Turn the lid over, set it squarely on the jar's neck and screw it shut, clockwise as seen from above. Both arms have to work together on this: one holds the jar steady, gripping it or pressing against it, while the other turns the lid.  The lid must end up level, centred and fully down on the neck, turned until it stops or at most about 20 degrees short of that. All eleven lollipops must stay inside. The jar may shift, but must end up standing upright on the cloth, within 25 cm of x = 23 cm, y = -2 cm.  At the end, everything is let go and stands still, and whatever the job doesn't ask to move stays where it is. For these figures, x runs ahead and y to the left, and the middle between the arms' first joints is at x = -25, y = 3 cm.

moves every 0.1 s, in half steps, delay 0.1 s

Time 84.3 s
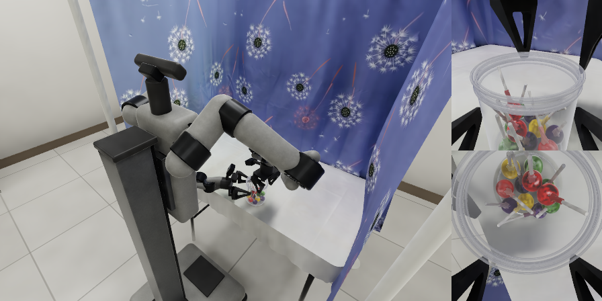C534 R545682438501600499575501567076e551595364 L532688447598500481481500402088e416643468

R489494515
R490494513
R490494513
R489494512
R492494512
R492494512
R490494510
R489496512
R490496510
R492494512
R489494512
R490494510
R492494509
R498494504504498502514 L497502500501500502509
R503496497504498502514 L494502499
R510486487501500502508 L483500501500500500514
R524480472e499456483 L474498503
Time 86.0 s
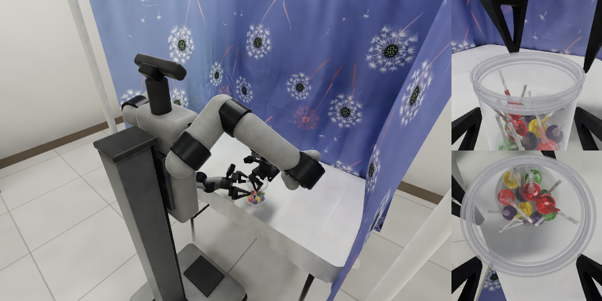C534 R543680440499600502573500569089e551594364 L532688447598501481481500402088e415643468

R524442475e499432483 L458494509
R524408485498504494500 L453486518e458486506
R519396495498504494500 L460480520502498493500e460486505
R514408491496504498500 L463484518
R514448489496506498500 L482482515
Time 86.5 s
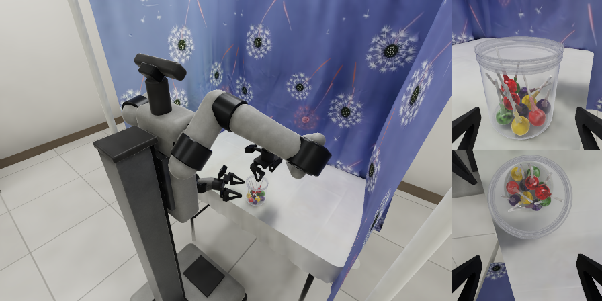C534 R544663439498600502572500570089e551581361 L521691447598503480480499402089e409641469

R515482487497506497500 L499478514501498494500
R510504484496506498500 L506476511501498494500
R510506484494504499500 L506478511502498493500
R511504485496504498500 L504484515502498493500
R508506485497504500500 L504482515501498494500
